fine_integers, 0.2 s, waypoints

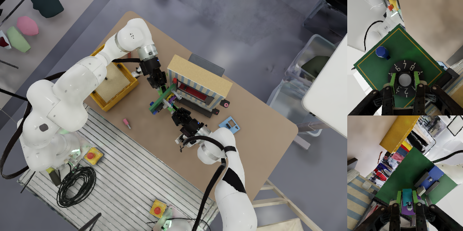R 506 13 164, 12 99 0, -65 7 76, 18. L 539 90 190, -50 -81 -31, 61 -7 -79, 33. Camera 361 -111 1267, 11 8 -99, 59 -81 0
50614,1315,16381,-5507,18057,17385,1836,53900,9040,19043,13654,21264,-18294,3253

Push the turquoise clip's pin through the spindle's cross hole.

50907,1258,16718,-5499,18082,17395,0,53907,9044,19039,13653,21261,-18294,32
